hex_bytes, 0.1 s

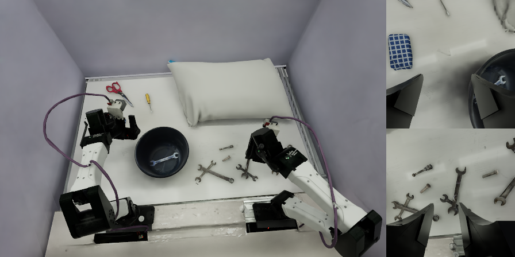R 241 839 334, -4 79 61, 98 16 -15, 44. L -285 836 445, 27 63 72, 96 -18 -20, 85. Camera 969, -1 88 47, 100 1 0

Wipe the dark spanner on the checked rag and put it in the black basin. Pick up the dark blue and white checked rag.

7D281A8577AC7A27F97C37FF7568398387CF807000
